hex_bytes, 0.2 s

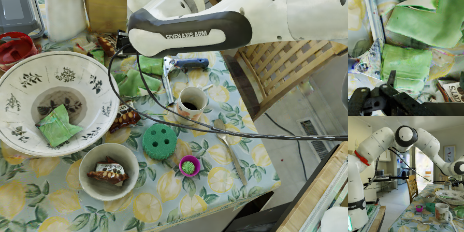R 5 638 536, -1 99 14, -99 0 -12, 83. Camera 720, 15 88 46, 99 -17 0

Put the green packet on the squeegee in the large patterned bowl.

7D27C28327FD80582D002
